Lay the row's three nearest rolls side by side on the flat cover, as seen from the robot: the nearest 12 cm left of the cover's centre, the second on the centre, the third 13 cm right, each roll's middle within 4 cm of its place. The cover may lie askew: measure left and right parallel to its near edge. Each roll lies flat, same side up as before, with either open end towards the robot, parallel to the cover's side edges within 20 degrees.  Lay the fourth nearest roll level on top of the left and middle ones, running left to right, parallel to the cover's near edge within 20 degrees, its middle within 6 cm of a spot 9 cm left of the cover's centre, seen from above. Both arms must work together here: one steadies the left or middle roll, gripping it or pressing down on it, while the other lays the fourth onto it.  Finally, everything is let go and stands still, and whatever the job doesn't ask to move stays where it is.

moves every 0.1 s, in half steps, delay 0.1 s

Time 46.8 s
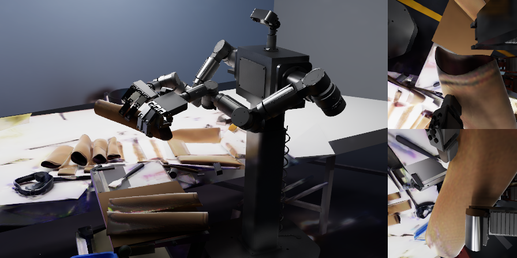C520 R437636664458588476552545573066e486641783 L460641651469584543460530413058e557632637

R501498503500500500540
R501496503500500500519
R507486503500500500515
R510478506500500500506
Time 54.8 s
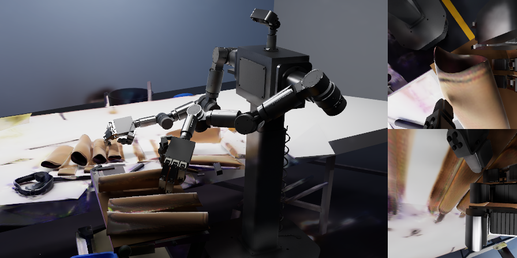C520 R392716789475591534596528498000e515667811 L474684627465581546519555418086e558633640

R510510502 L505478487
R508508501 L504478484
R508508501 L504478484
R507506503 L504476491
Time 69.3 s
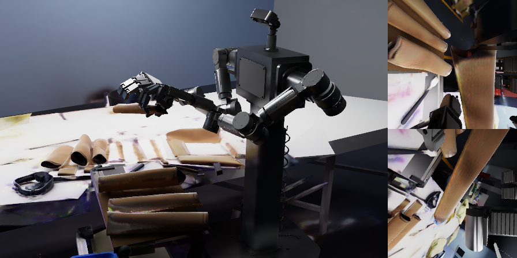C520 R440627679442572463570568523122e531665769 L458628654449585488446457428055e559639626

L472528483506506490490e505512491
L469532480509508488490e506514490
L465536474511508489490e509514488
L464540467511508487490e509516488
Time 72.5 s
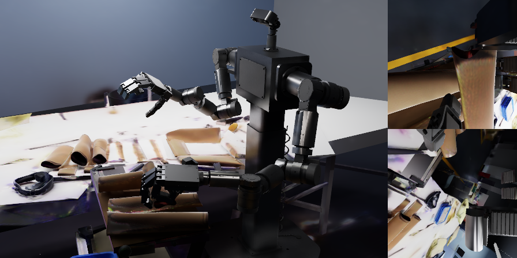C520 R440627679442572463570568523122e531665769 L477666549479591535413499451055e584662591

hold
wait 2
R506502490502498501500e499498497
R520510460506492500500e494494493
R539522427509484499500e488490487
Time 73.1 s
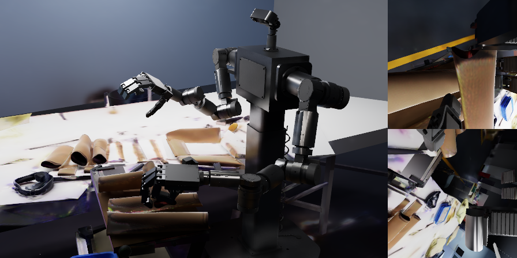C520 R442628677442573464569568525122e531665768 L477666549479591535413499451055e584662591

R560534399515478501500e483486483
R579544383520474503500e479482477
R594556373524470505500e476478474
R606568376527468508500e475474471
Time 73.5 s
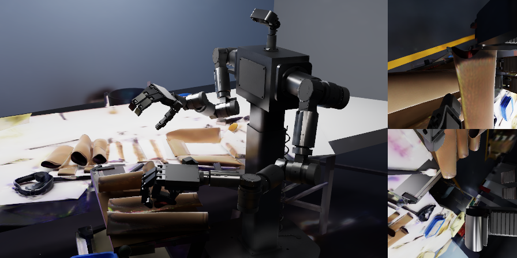C520 R456637654448577463562564545122e527661764 L477666549479591535413499451055e584662591

R610580386531468510500e475470469
R608592402534470511500e478468468
R598598424535474514500e479468471
R583598446534476517500e480468473
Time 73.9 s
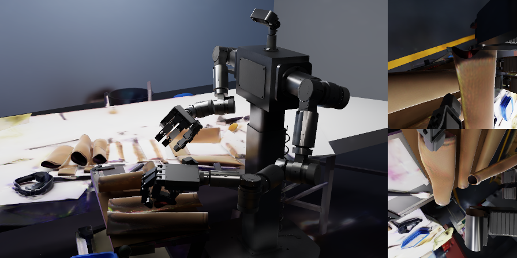C520 R479655631449581471544554572122e522655758 L477666549479591535413499451055e584662591

R563594464531480519500e481470478
R545582479528484515500e487472478
R530568490523488513500e490476481
R516554498518494509500e496484488
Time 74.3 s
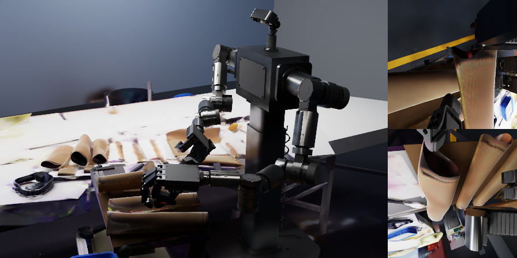C520 R492674624442579481526540588122e518649753 L477666549479591535413499451055e584662591

R508530501510496506500e498492493
R502508501e498498499
hold
hold
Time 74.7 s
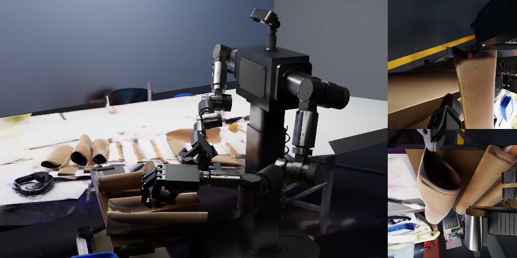C520 R494679624439577485522535591122e518646751 L477666549479591535413499451055e584662591

hold
hold
hold
hold
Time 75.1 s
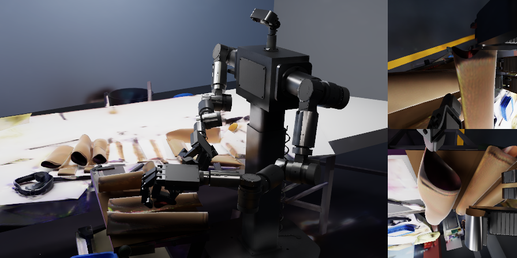C520 R494679624439578485522535591122e518646751 L477666549479591535413499451055e584662591

R500508500 L500512500498500499490
R503516499 L500524500497500497490
R503518499 L501528503
R502518501 L502528501499500497490
R502518501 L499528502497498497490
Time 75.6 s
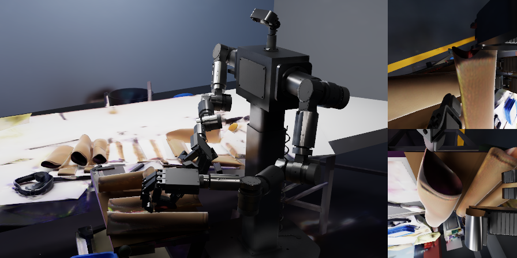C520 R494682624439578485522535591122e517646751 L477670548481593533413499451055e585662592

R503520499 L499526502
R500514500 L501520503
R500514500 L500514500
R500520500 L500514500
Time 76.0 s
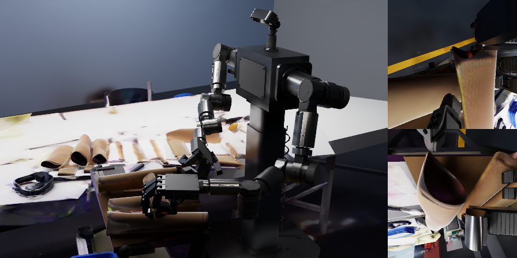C520 R494686624439578485522535591122e517645750 L477675549482593531413500450055e585663593

R500518500 L500514500
R500514500 L500516500
R500508500 L500514500
L500512500
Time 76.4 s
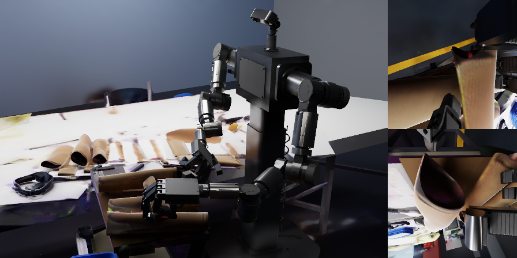C520 R494688623439577484521536591122e516643749 L477679549482593531413500450055e585663594

Re513508501 L500510500
Re513510501 L499508502
L500508500
L500506500
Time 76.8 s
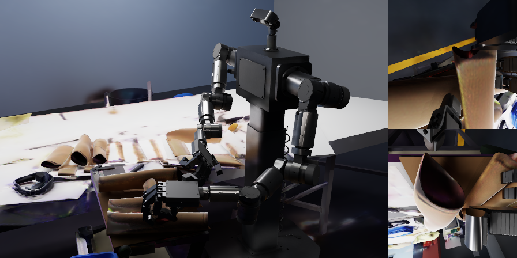C520 R494688623437576484520536591122e517643749 L477681549482593532413500450055e584663594

R499506502 L500504500
R499504502 L500504500
L500502500498500499532
L500500500498500499532
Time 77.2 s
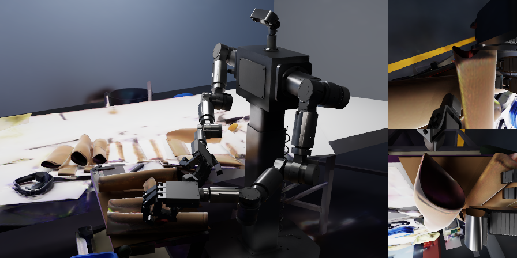C520 R494688623438577484521536591122e518643748 L477681549481593533413500450054e584663594

L500500500500500500532
L500500500500500500505
Re511506500 L500496500
Re511506500 L500494500
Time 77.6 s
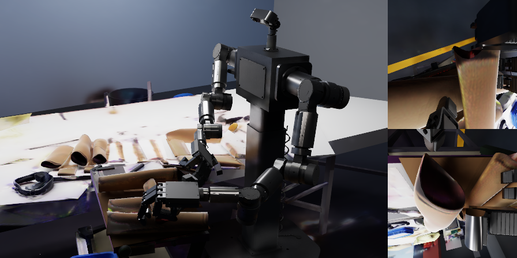C520 R494689623439578484522536591122e518644748 L477681549482593532413500450072e584663594

L500488500
L500484500
R502492501 L501486498
R500478500 L503488499
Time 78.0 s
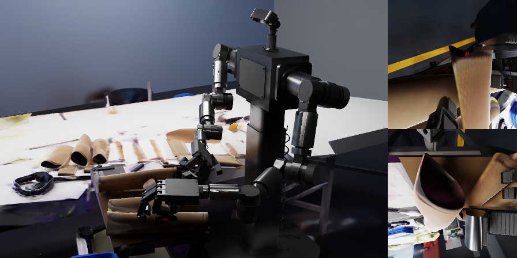C520 R494688623438577484521536591122e519644749 L477679549482593532413500451072e584663594

R497476501 L502490501
R497476501498498499500 L500492500
R497476501 L501486498
R497474501 L503478499
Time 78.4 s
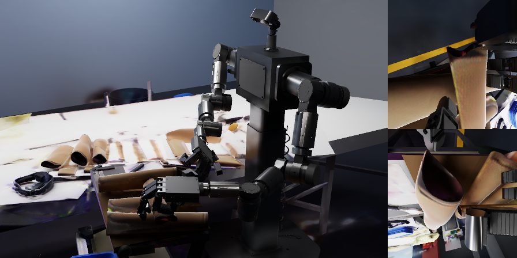C520 R494684624439578484521535591122e517646750 L477677549482593532413500451072e585663594

R498472499 L502476501
R496476500 L500480500
R496476500 L501480498500500500531
R496474500 L501474498500500500531
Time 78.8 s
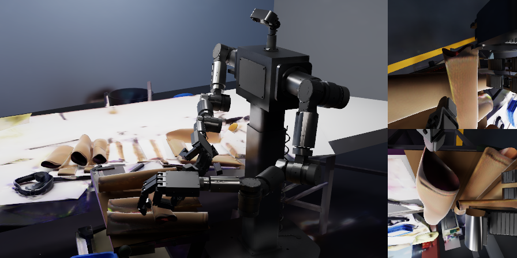C520 R495679624440578483520535591122e516646751 L478672549482593532413500451081e585663593

R496472500 L501472498498500499512
R496476500500504500500 L500476500
R496486500 L500490500
R496496500
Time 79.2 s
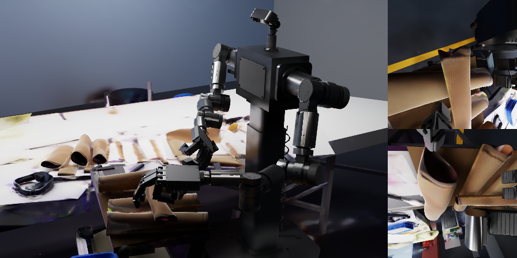C520 R495674624439578484521535591122e515646752 L478667549482593532413500451102e586662591

R493500502
R493498502
R494498500
R494498500
R496498500
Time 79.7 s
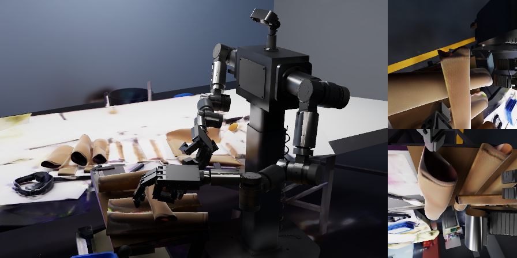C520 R494673624439578484521535591122e516646752 L478667549482593532413500451102e586662591

hold
hold
hold
hold
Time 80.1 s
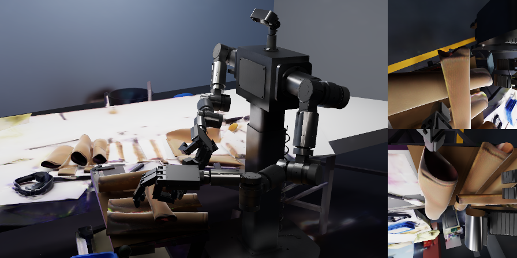C520 R494673624439578484521535591122e516646752 L478667549482593532413500451102e586662591

hold
hold
hold
hold
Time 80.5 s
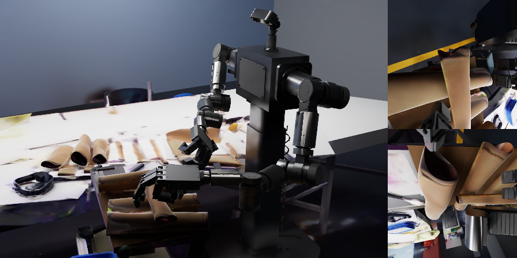C520 R494673624439578484522535591122e516646752 L478667549482593532413500451102e586662591

hold
hold
hold
hold
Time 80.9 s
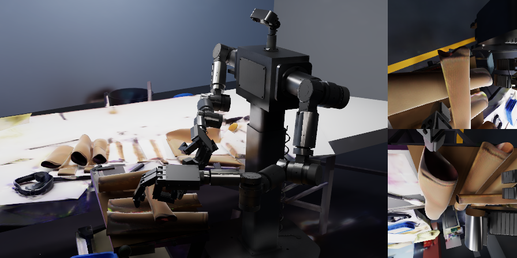C520 R494673624439578484522535591122e516646752 L478667549482593532413500451102e586662591

hold
hold
hold
hold
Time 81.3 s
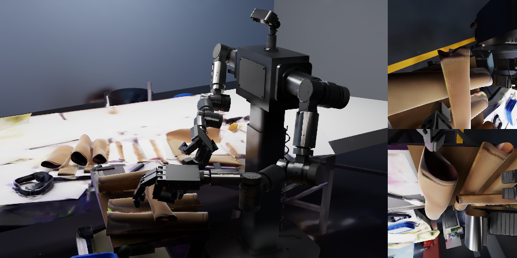C520 R494673624439578484522535591122e516646752 L478667549482593532413500451102e586662591

done
